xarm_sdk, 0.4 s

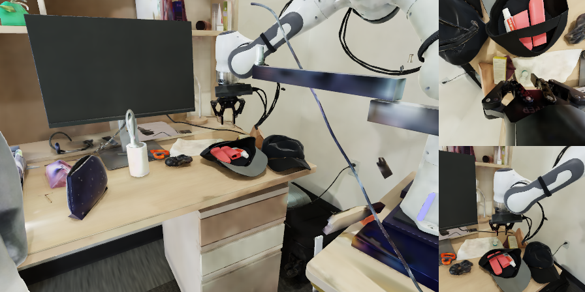R 716 20 132, 11 -13 -99, 55 84 -5, 45. Camera -75 752 446, 70 -61 -37, -65 -76 0
arm.set_servo_cartesian([715.6, 20.2, 132.0, -177.0, 9.3, 147.2])
arm.set_gripper_position(436)

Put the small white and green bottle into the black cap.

arm.set_servo_cartesian([763.4, 7.2, 91.4, -178.9, 9.1, 137.8])
arm.set_gripper_position(440)
